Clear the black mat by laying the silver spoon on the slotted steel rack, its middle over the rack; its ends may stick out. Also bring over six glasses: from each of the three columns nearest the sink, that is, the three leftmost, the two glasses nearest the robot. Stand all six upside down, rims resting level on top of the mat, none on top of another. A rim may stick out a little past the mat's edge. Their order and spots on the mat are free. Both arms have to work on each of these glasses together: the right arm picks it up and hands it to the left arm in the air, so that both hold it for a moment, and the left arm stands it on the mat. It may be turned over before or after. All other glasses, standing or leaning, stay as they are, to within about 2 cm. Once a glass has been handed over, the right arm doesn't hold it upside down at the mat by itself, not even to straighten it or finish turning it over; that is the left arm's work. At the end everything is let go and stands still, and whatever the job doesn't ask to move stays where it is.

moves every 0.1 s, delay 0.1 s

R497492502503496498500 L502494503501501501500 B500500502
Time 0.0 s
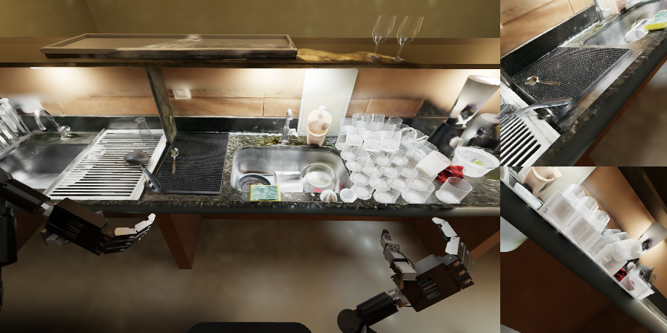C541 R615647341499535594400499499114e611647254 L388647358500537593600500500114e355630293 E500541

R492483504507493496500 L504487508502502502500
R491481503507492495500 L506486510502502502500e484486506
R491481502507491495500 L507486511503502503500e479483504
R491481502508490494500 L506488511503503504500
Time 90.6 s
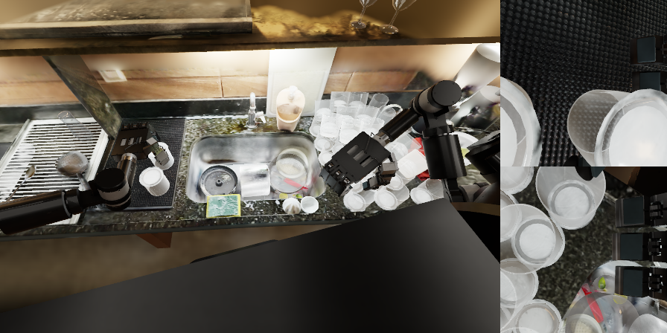C557 R589661333539591513592463486034e636627306 L411675375511599491426515566057e356605285 E486557

L500502500
hold
hold
hold
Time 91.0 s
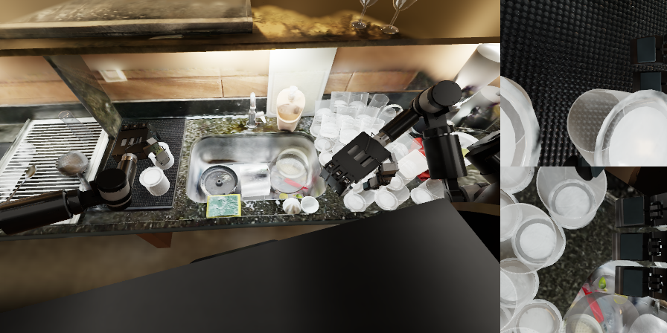C557 R589661333539591513592463486034e635627306 L411675375512599491426515566057e356606285 E486557

hold
R500505499500493499500
R499511498501485499500
R498512499501489500500
R499513500500495500500
R500513499499496499500e506496503
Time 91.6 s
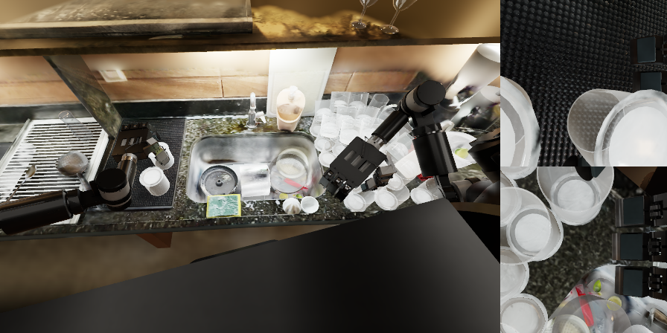C557 R590666333538591520592462499034e633628309 L411675375512599491426515566057e356606285 E486557

R500512499e509495501
R501512500
R500512500
R500512500
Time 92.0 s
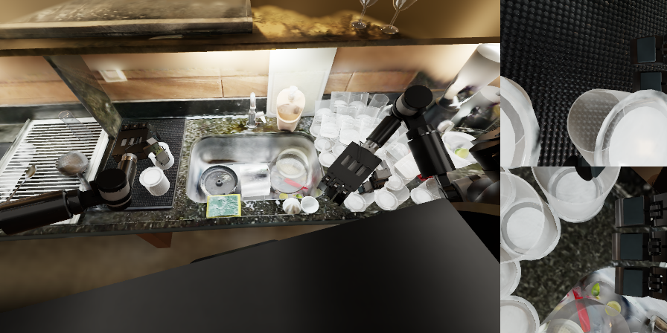C557 R590671333537590521592461502034e634627309 L411675375512599491426515566057e356606285 E486557

R500512499
R500513499
R501513500
R501513500
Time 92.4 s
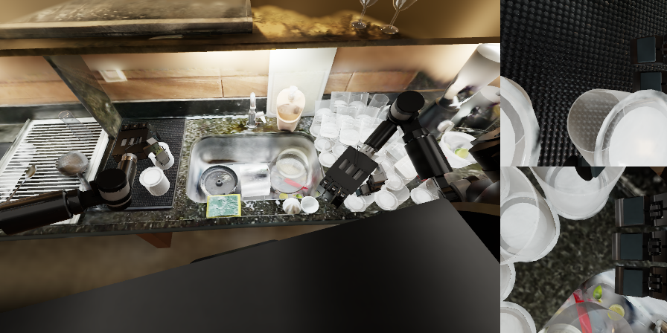C557 R590677333538590521592461502034e634628308 L411675375512599491426515566057e356606285 E486557

R500512500
R500512499
R500512499
R500507499
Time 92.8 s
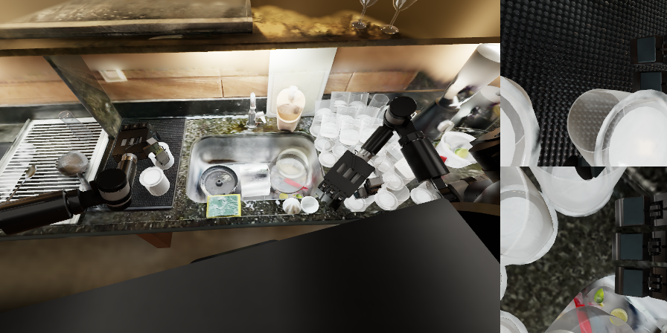C557 R590682332538590521592461502034e633629308 L411675375512599491426515566057e356606285 E486557

hold
R500500502500500500468e504497501
R501500503500500500468e504497502
R502499503
